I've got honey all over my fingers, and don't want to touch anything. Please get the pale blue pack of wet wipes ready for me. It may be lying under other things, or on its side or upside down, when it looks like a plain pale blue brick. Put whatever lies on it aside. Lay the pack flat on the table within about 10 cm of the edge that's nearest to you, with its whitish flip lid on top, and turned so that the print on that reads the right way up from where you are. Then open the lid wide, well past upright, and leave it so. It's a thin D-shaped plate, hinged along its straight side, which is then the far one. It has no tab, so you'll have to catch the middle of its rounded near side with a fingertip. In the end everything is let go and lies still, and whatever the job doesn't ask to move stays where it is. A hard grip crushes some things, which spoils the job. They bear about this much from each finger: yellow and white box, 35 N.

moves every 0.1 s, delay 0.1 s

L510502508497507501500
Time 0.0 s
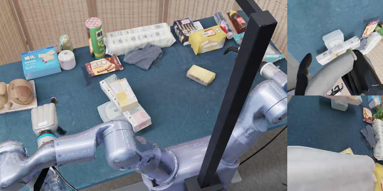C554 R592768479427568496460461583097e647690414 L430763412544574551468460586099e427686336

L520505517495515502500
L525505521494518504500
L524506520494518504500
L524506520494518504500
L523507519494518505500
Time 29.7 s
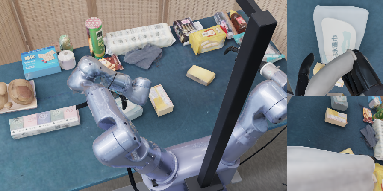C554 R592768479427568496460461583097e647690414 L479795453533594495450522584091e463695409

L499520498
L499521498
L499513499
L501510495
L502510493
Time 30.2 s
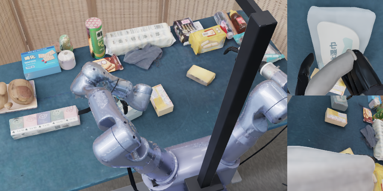C554 R592768479427568496460461583097e647690414 L480802452534594494451523584091e465701409

L502509492
L500507497
L499509499
L498510499
L498509500
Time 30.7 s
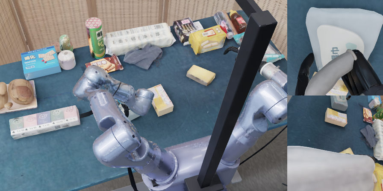C554 R592768479427568496460461583097e647690414 L481807451534594495451522584092e466705409

L498508500
L498508501
L498506500
L499503500500501501460
L499501500500501500460
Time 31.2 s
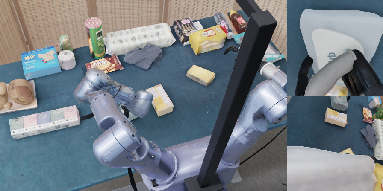C554 R592768479427568496460461583097e647690414 L480810451534594494451523584087e467707409

L499501499500500500460
L499501499500500500460
L499501499500500500460
L499501499500500500460
hold
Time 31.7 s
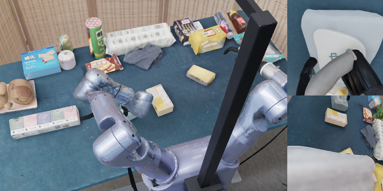C554 R592768479427568496460461583097e647690414 L480810451533594494451522584079e467707409

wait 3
L498491499500495500490
L498481498500491500490
L498480500501486501490
L498485502501482501490
L496490496501480500490
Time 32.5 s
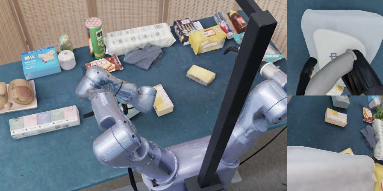C554 R592768479427568496460461583097e647690414 L479805449534594499439523575079e468705410

L495491494501480500490
L493491491500480501490
L494491491501480501490
L492491489501480501490
L490492487500481501490
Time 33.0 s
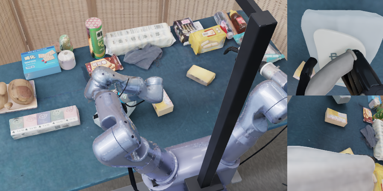C554 R592768479427568496460461583097e647690414 L476802444532594512416523548079e472707410

L488492485500481501490
L488493483500480500490
L487494481500480501490
L486494480500480501490
L485494478500480501490
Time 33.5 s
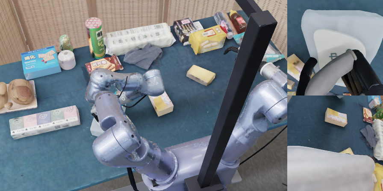C554 R592768479427568496460461583097e647690414 L471799435526594522404523516079e471709410

L484494478500480500490
L483494478500480501490
L484495477500480501490
L484495476499480500490
L483495476499480500490e484493495
